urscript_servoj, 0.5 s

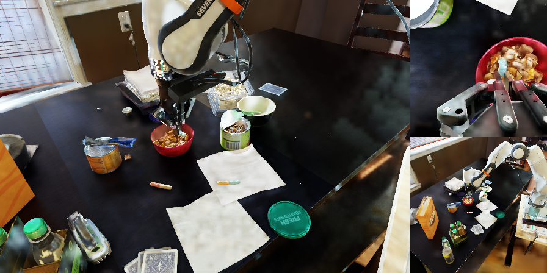R joints -11 39 17 -103 -17 139 27, 649 49 56, -1 0 -100, 18 98 0, 9. Camera 219 491 493, 48 -63 -61, -82 -58 -4
servoj([-0.1974, 0.6730, 0.2905, -1.8057, -0.3002, 2.4303, 0.4632])
rq_move(229)

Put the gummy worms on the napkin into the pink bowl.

rq_move(185)
